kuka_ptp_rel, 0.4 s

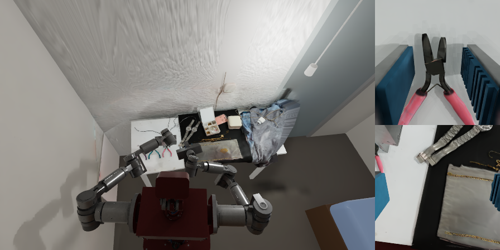R joints 155 -105 21 90 25 -107 -121, 435 -46 174, 59 11 -80, 33 -94 12, 73. L joints -143 -114 152 -31 -27 77 -61, 519 102 15, 18 4 -98, 14 -99 -2, 33. Camera -122 -37 1321, 54 -1 -84, 2 -100 3

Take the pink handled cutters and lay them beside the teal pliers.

R: GRIP(73.8)
L: PTP_REL {A1 -2.53, A2 1.46, A3 -2.57, A4 -8.64, A5 -0.36, A6 8.86, A7 -0.77}
L: GRIP(74.0)
